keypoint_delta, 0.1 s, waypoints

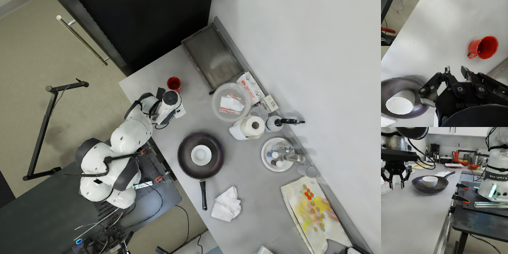R -81 1281 229, 0 100 9, 26 -8 96, 40. Camera 1433, 1 100 7, 100 -1 0

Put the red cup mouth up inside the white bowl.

R472509587491496480510505483
